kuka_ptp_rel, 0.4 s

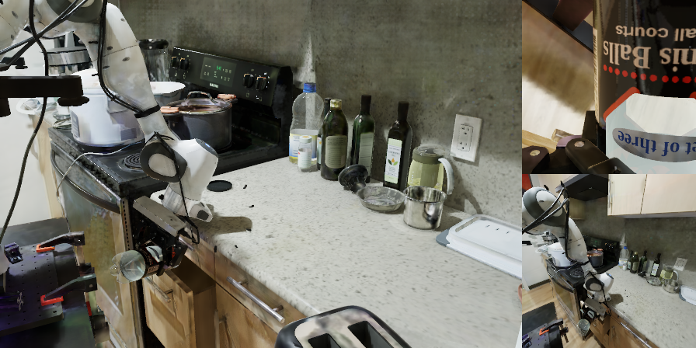R joints 39 48 -24 -125 43 133 -61, 360 88 351, -49 6 -87, -52 78 35, 74. Camera 162 -957 996, 42 83 -36, 89 -45 -1

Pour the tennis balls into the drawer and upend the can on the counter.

GRIP(34.1)
